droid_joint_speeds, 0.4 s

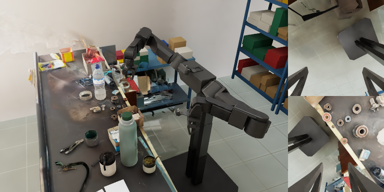R joints -132 60 119 -113 -112 1 81, 478 -258 197, 11 13 -99, 75 -66 0, 44. L joints 144 -84 -130 145 103 28 -87, 333 295 126, 11 -7 -99, -52 -85 0, 99. Torso joints 13. Base. Camera 1079 1258 1156, -35 -75 -56, -91 42 0

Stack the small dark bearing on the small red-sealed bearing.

[0.00, 0.00, 0.00, 0.00, 0.00, 0.00, 0.00, 0.56, 0.00, 0.00, 0.00, 0.00, 0.00, 0.00, 0.00, 0.01, 0.000, 0.048, 0.011, 0.005]
